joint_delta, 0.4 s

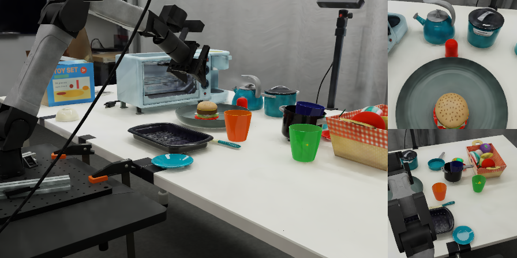R joints 8 122 104 -16 0 0, 585 78 146, 82 11 -56, 13 -99 0, 74. Camera -220 -892 328, 62 74 -26, 77 -64 0

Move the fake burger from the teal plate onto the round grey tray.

R500509507493500499499
